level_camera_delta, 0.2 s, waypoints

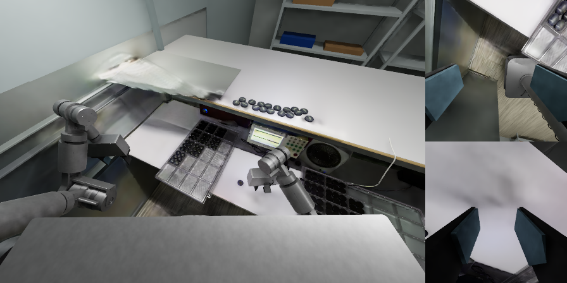R 232 678 258, 2 100 -1, -100 2 -6, 42. L -412 549 324, 1 100 -1, 100 -1 2, 82. Base. Camera 752, 0 79 62, 100 0 0

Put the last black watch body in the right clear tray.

R449499523501494503501 L500500500
